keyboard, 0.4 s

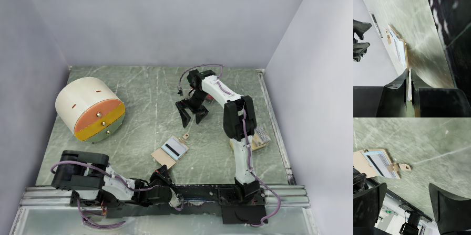R 101 877 507, -33 92 -23, 78 40 48, 79. L -14 921 295, 53 52 67, -35 85 -39, 4. Camera 948, 3 85 52, 100 -4 0

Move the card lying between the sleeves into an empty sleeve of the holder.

L> a2 f8 s2 k1 j1 x3
